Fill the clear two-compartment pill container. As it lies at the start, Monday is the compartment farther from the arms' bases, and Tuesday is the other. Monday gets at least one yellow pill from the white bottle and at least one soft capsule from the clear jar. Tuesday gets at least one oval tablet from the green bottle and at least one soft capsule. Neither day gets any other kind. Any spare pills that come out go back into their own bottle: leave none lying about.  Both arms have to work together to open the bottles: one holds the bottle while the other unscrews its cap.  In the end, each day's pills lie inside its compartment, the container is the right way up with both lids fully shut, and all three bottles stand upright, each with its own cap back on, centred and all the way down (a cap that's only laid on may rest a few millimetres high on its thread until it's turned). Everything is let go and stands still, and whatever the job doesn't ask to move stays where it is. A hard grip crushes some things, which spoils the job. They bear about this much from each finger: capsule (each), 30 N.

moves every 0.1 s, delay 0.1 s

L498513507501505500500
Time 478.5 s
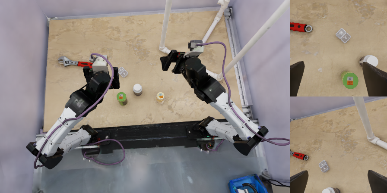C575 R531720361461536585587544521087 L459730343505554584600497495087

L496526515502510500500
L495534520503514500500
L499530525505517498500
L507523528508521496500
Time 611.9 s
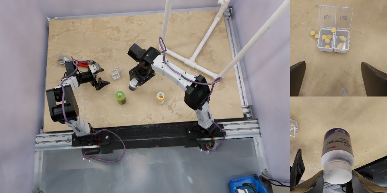C575 R490770347479598497565512425038 L449790365584539537542494410083

R516528495502504480490 L501490503505503498500
R518524501502505485490 L500490504505503498500
R518521504502505488490 L501491503504502497500
R517522503501505489490 L500492504504502498500
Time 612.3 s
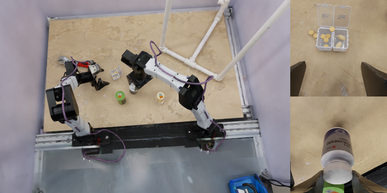C575 R490776344490599498567505426038 L449790365585539536541495409083

R515520503501504491490 L499494503502501498500
R513520503501504491490 L499497502
R513521503501504492490
R512518503501504492490
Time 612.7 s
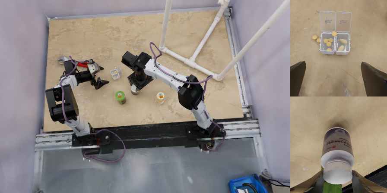C575 R491779344492600498567504426038 L449787366586536536539498408083

R513519503501504492490 L500502499
R512518504501504492490 L500502499
R513518503501504492490
R513516503501504492490
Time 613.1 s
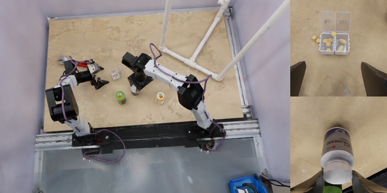C575 R491781344492600498567504426038 L449788366586536536539497408083

R513514503501504492490
R513513503501504492490
R513512503501504492490
R512511502500503492490
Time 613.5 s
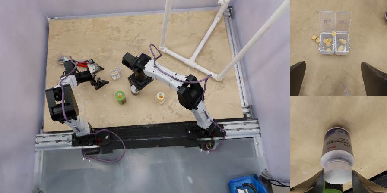C575 R491782344493600499566504425038 L449788366586536536539497408083

R509509501500503494490
R508505500499502496490
R507503499499501496490
R507503499499500496490
